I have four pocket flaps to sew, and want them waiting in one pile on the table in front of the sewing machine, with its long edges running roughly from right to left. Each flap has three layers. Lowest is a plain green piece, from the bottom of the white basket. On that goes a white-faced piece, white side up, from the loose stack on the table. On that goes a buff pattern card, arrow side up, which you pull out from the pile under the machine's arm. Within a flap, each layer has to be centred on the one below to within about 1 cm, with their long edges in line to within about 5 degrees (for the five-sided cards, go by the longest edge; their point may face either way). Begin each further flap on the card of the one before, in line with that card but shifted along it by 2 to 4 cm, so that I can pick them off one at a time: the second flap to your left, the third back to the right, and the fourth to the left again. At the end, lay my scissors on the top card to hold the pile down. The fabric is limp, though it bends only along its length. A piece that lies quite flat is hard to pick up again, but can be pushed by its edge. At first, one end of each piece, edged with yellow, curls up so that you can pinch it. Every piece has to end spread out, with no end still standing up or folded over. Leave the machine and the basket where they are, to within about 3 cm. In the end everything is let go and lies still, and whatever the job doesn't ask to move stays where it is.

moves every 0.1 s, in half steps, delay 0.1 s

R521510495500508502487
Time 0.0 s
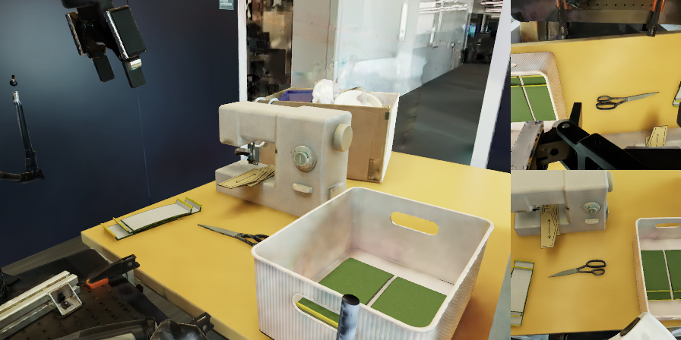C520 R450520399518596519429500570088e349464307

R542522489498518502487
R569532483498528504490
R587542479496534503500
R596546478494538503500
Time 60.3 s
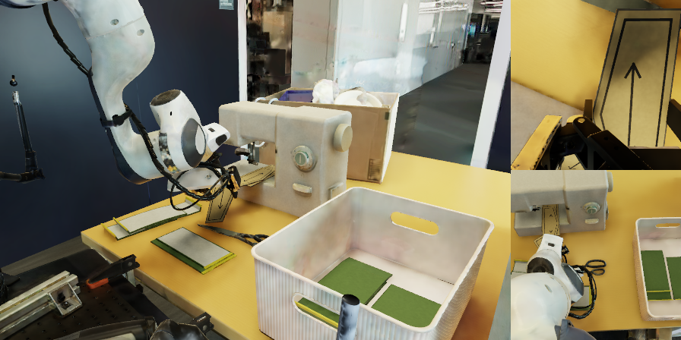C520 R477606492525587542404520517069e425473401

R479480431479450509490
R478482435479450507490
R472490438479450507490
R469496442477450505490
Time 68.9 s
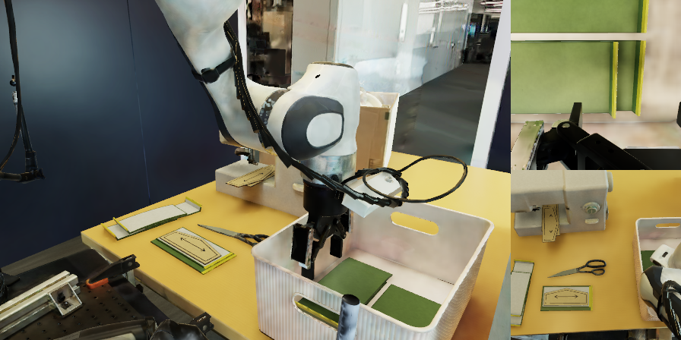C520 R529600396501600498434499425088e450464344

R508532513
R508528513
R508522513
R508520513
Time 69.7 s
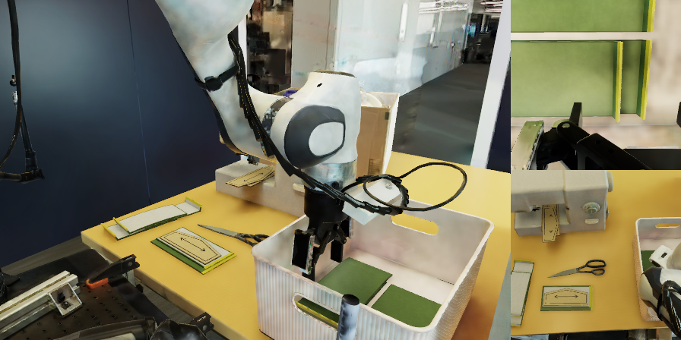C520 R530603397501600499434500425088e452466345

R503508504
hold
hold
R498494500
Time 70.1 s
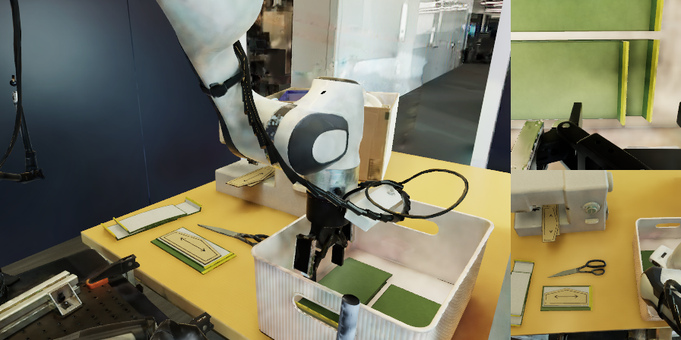C520 R531605398500600500434500425088e454468344

R498496498
R496496498
R496496498
R496496498
R496496498
R496496498
R496496498
R499514492500500500460
R502528488500500500460
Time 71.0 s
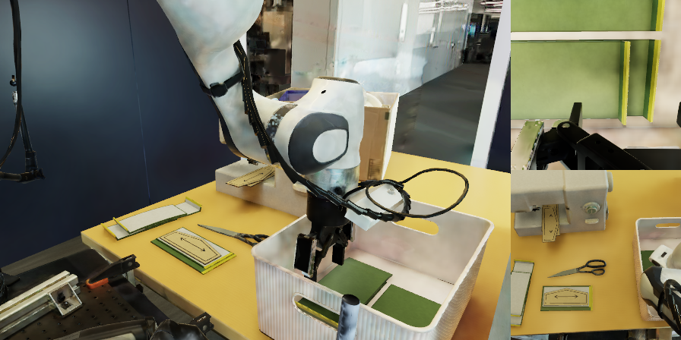C520 R531605398500600500434500425085e454468344

R503532488500500500460
R503540492500500502460
R502542498502500502466
R504542501502500500475
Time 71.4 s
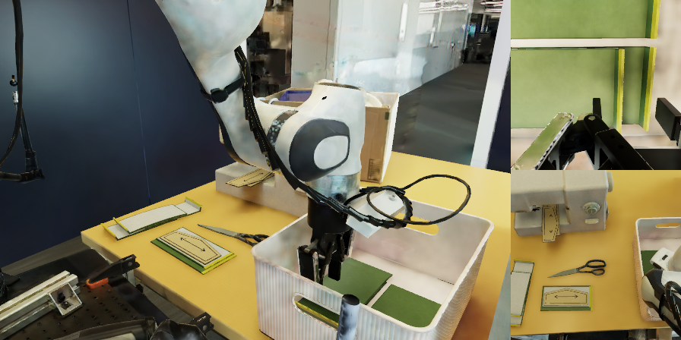C520 R531608396500600499434499425046e455469345

R508540503502500500485
R510536503502500500495
R509534505
R511534507
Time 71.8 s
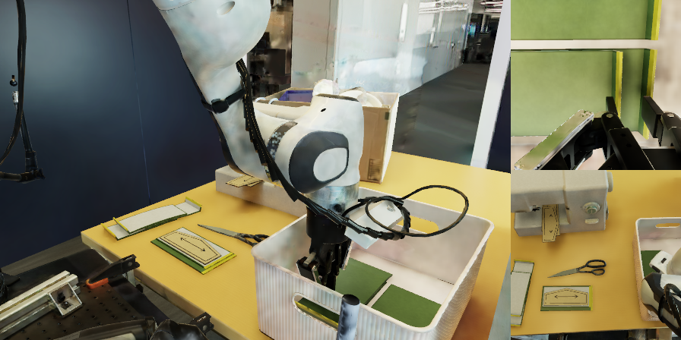C520 R530612395500600499434499425031e456471345

R509534507
R509530507
R509524507
R509518507
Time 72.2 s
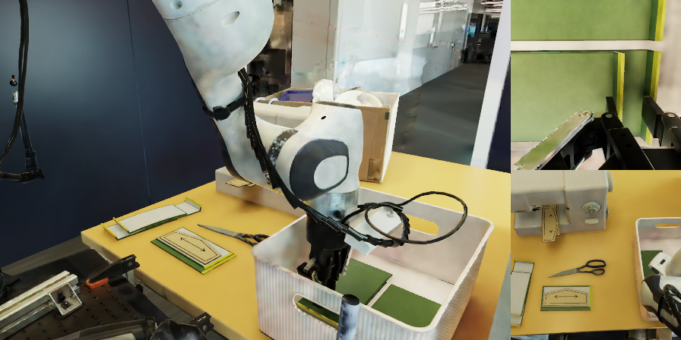C520 R530614395500600499434499425031e457472345

R509514507
R509514507
R507514505
R505512505
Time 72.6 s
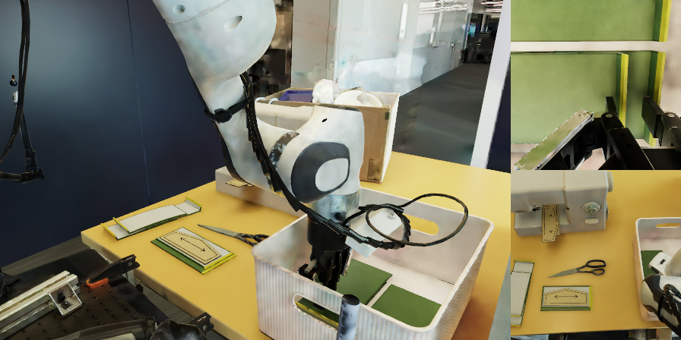C520 R531615395500600499434499425031e458474345

R504506502
hold
hold
R500496500
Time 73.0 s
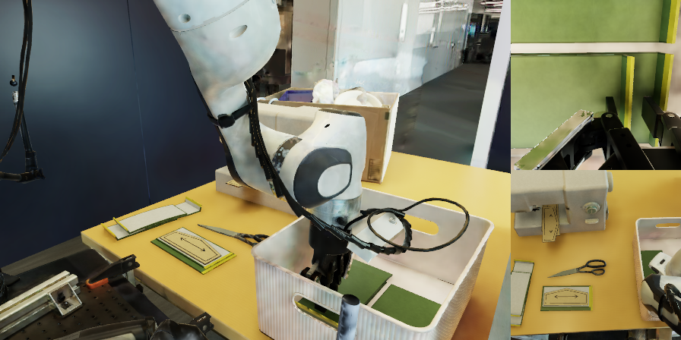C520 R532616396500600500434500425031e459475345

R498496500
R496498498
R496498498
R496498498
R496498498
R496498498
R496498498
R496498498500500500469
R496498498500500500469
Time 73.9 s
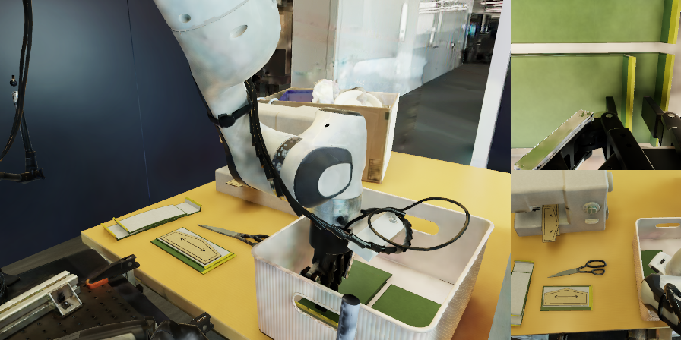C520 R532616396500600500434500425028e459475345

R496498498500500500472
R496498498500500500482
R496498498500500500492
R498498498
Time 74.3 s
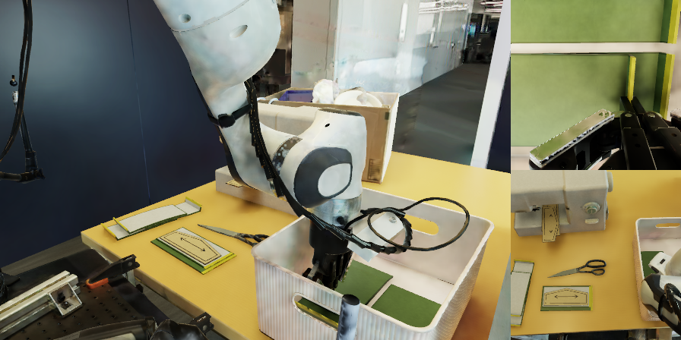C520 R532616396500600500434500425003e459475345

R498498498
R498496498
R498496498
R498498498
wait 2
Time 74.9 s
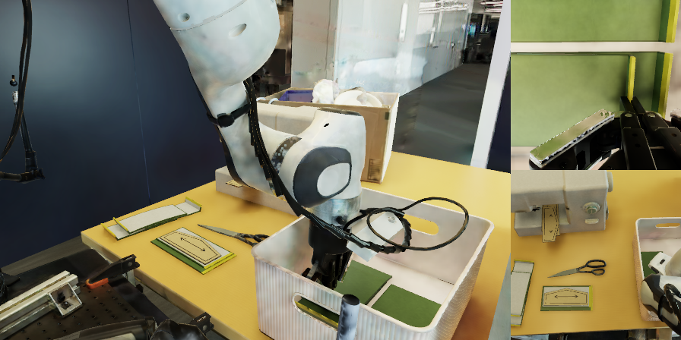C520 R531616396500600500434499425003e459474345

R505478505
R511456511
R518424520
R519398529
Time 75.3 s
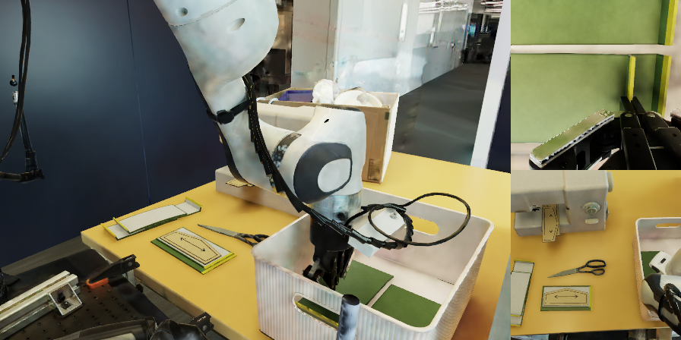C520 R533612396502600500434501425003e457472345

R520380533
R524372537
R527366540501498506497
R531364544501496506497
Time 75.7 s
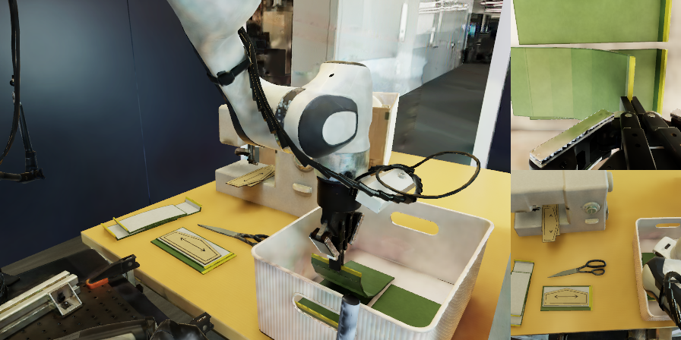C520 R537594401503600499432501426003e452466347

R534362547503496508497
R536360551503496508497
R536358553503500508497
R533356555505502507497
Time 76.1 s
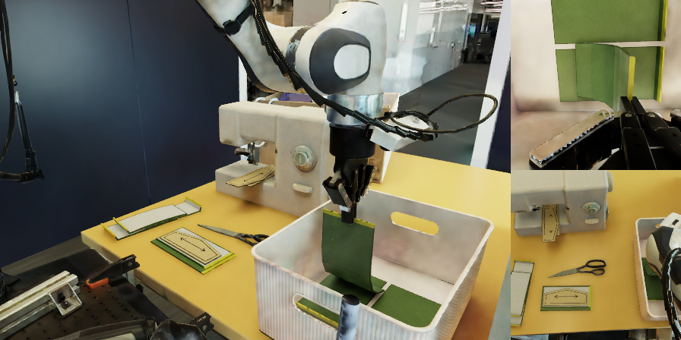C520 R543573406503600498432501427003e447461349

R520354549505514507497
R509352539505526509497
R496354530505540509497
R491354525505548507497
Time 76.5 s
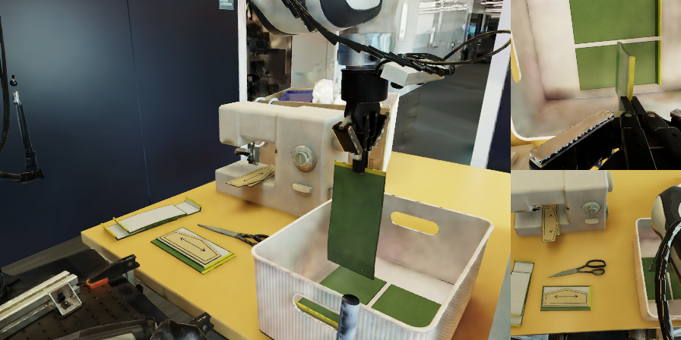C520 R545551411503600498424501435003e443458352

R479366524505550507497
R469378524505552507497
R448408530505552507497
R433434536505550507497
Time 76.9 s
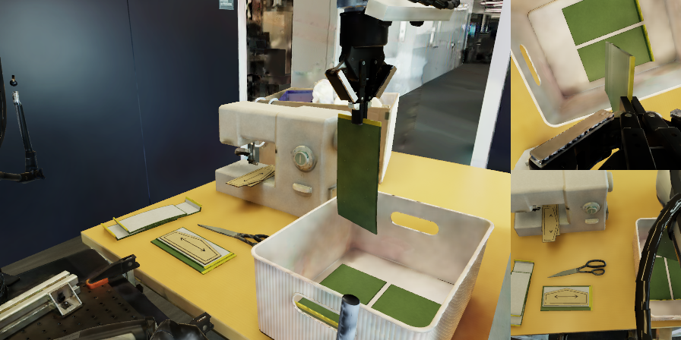C520 R542532413503600498410502457003e437454354

R416464540505546507497
R404486540503542506497
R401500536501538506497
R401508536501538506497
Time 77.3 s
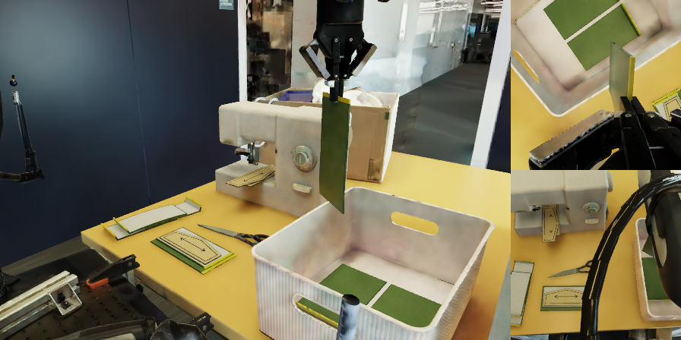C520 R531527419501600499402501479003e429450355

R402510538503538504497
R407512537504536502496
R409516537504536501497
R411520537504538501497
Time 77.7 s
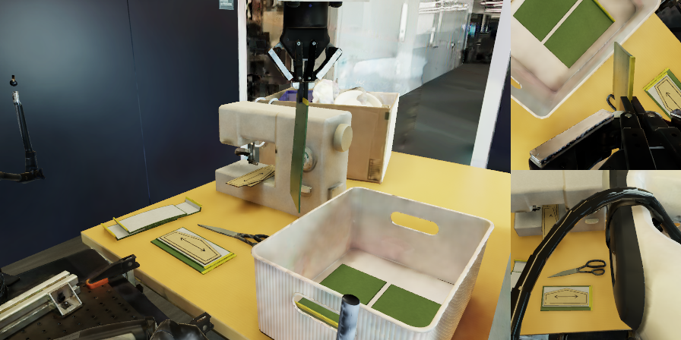C520 R517529424500600498400500498003e420446357

R410528539506538501497
R412532539506538501497
R414542540506538501497
R417548538504538501497
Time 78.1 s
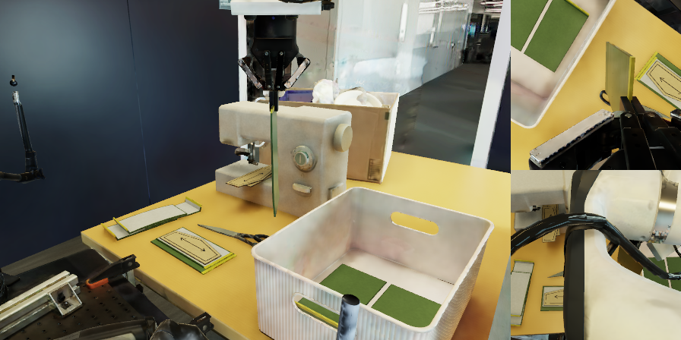C520 R505534429500600498402500518003e413444358

R421550538504536501496
R422552541504536501497
R424554541506536501497
R428552541506534501497
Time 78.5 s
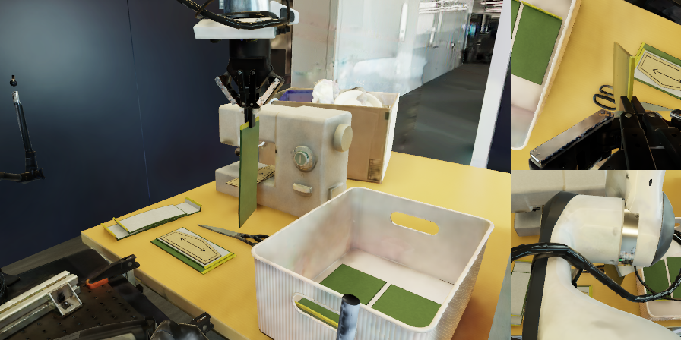C520 R494544433500600498407501536003e408443359

R426554541506534501497
R426554543504536501496
R426552543504536501497
R432554542504532501497
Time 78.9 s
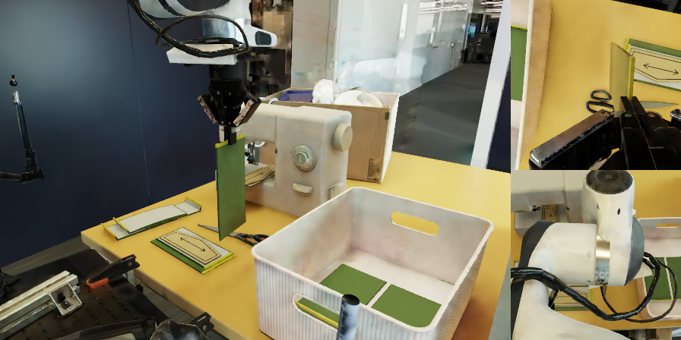C520 R485553437501600498415502553003e405442360

R441550539504528501497
R451546534504522502497
R460538531504518502497
R472528531504512502496
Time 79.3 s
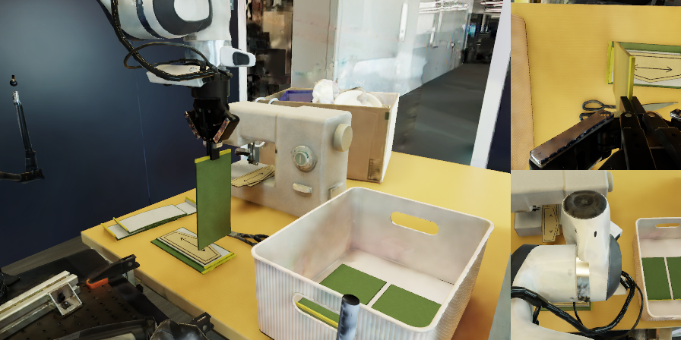C520 R477561439501600498424502564003e405442360

R482526530504508502496
R488526531
R492524529
R494524530
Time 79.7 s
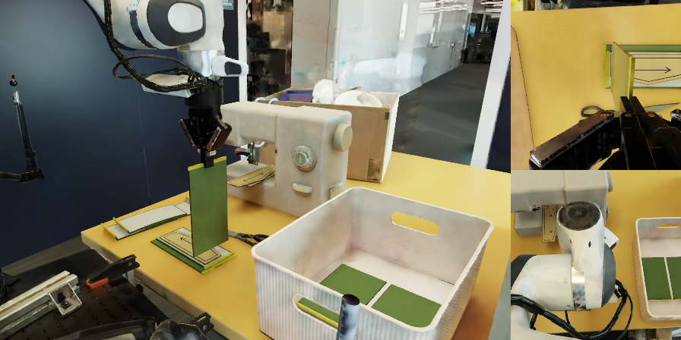C520 R475565439501600499427502568003e405443361

R494522530
R494522531
R494522531504500502497
R494518530
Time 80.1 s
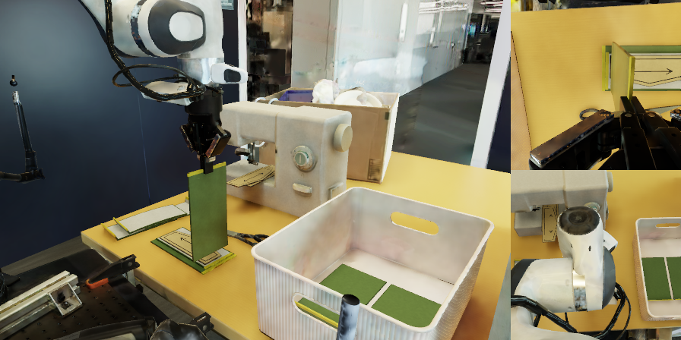C520 R474568440501600499427501568003e407443361

R494512528
R496506528
R498502528
R498500528
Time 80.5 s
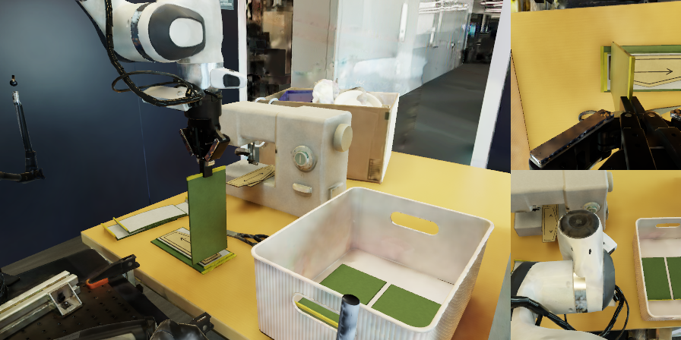C520 R474569440501600499428501569003e408443361

R498500528
R499500526
R501498522
R502498514
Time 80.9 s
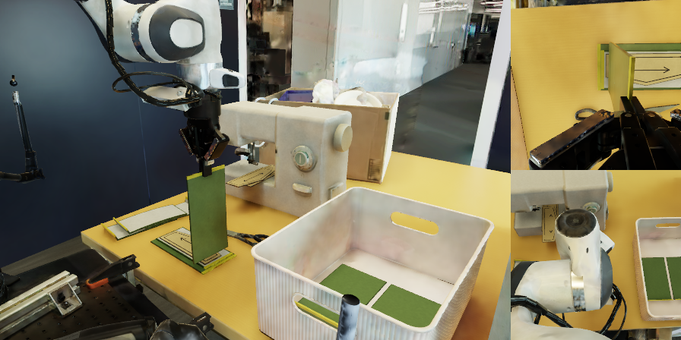C520 R474569442500600500427500568003e409444362

R501498506
hold
R499500496
R499498494
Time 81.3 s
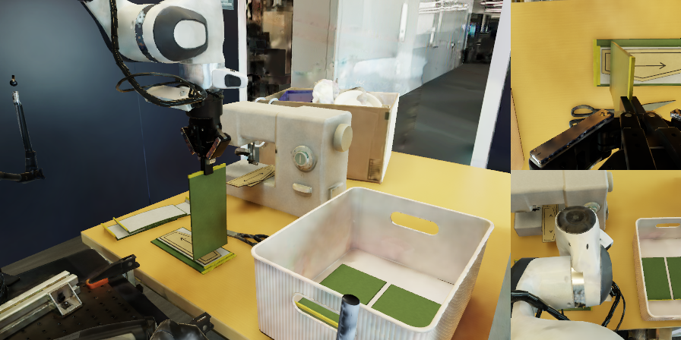C520 R474570444500600501427499568003e411444362

R499498494
R499498494
R499498494
R499498496
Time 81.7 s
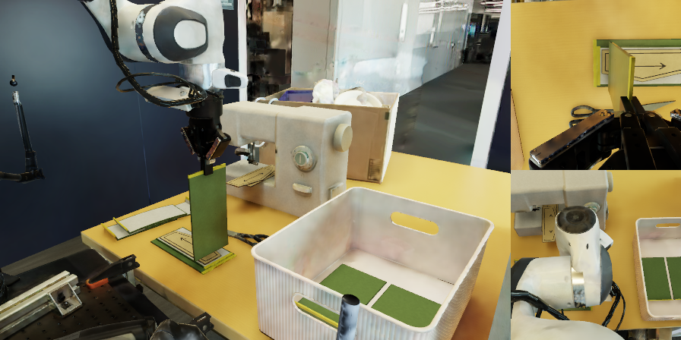C520 R474570444500600501427499568003e411444362

R501498496
R501498496
R500496498
R500496498
R500506498
R500516500
R498522500
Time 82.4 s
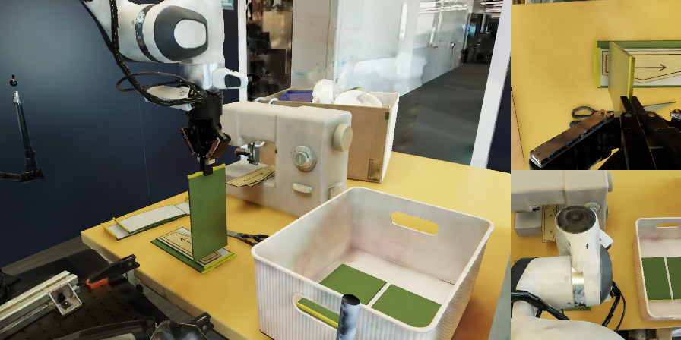C520 R474570443500600500427500568003e411444362

R496526503
R489530511
R482532518
R472532529
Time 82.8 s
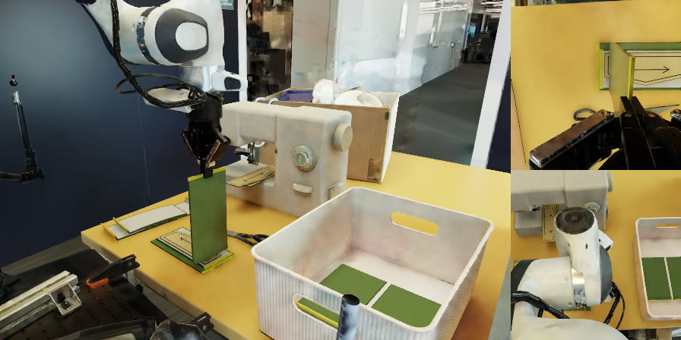C520 R473571443500600498427501568003e412444362

R465534538
R456540549
R449546554
R444560559
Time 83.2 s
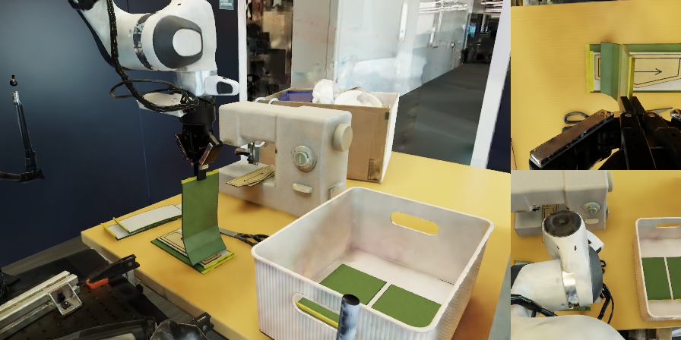C520 R468575448500600498427502568003e414446364

R442570561
R446574558
R449580556
R453584556
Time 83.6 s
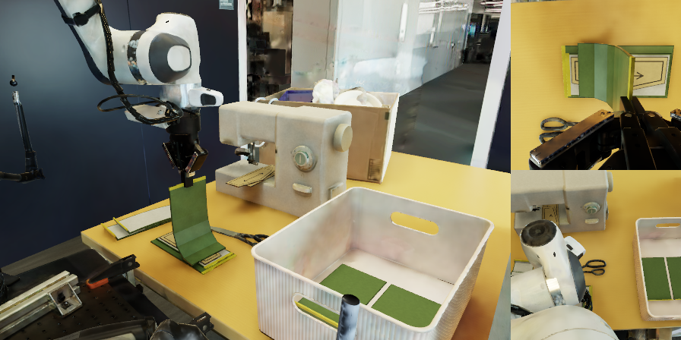C520 R459583455501600498426502568003e419448368

R457582555
R459584555
R463580550
R468574546
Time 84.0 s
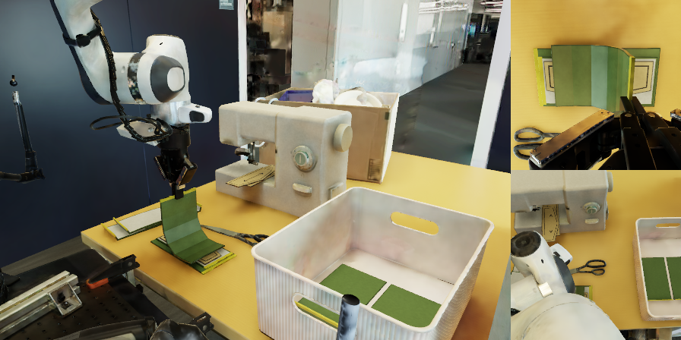C520 R453593461501600498426502568003e425453374

R473564541
R480552532
R484544528
R487538525
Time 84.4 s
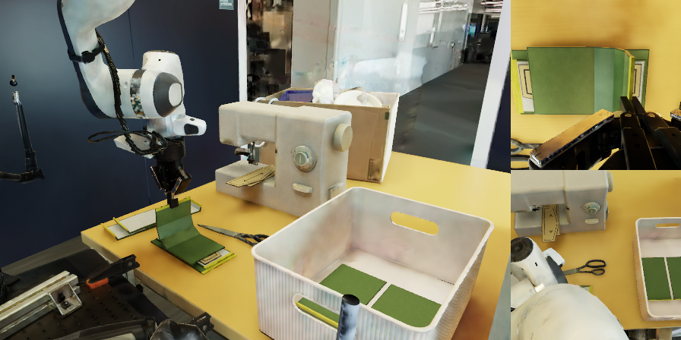C520 R449599465500600498427501568003e429457379

R487536523
R487534521
R486534518
R486534518
